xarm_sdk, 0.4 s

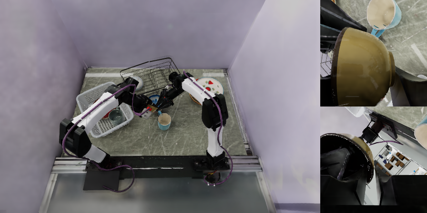R 267 7 204, -35 78 -52, -43 -62 -65, 17. L 276 61 200, 1 -68 -73, -69 53 -50, 54. Camera -178 3 969, 51 -2 -86, -1 -100 1
right.set_servo_cartesian([267.4, 7.1, 204.1, -128.4, 33.7, 0.4])
right.set_gripper_position(160)
left.set_servo_cartesian([276.1, 61.1, 200.1, -145.8, -27.3, -145.0])
left.set_gripper_position(499)

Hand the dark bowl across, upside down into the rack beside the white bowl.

right.set_servo_cartesian([277.8, -4.5, 205.3, -129.6, 33.2, -0.6])
right.set_gripper_position(161)
left.set_servo_cartesian([272.3, 61.5, 201.2, -145.8, -27.7, -145.5])
left.set_gripper_position(120)
